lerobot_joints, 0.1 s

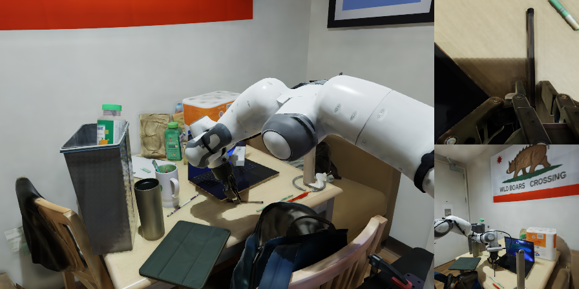R joints 15 70 -21 -57 4 109 -49, 695 -26 14, -26 -29 -92, -77 64 1, 26. Camera -93 531 621, 80 -48 -36, -53 -85 -4
{"j1.pos": 15.3, "j2.pos": 70.1, "j3.pos": -21.1, "j4.pos": -57.5, "j5.pos": 3.6, "j6.pos": 109.2, "j7.pos": -48.5, "grip.pos": 29}

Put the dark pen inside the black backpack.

{"j1.pos": 15.1, "j2.pos": 70.3, "j3.pos": -20.8, "j4.pos": -56.7, "j5.pos": 3.6, "j6.pos": 109.3, "j7.pos": -48.5, "grip.pos": 29}
